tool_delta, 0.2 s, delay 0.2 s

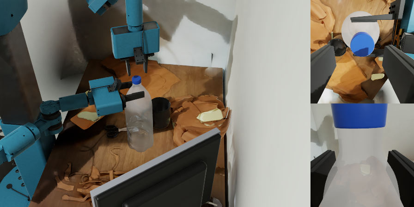R -58 829 961, 95 0 30, 30 0 -95, 51. L -59 747 964, 0 100 0, -96 0 -27, 47. Camera 1105, 0 68 73, 100 0 0

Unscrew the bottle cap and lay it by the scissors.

R500500500500500500459 L501501504501500500500
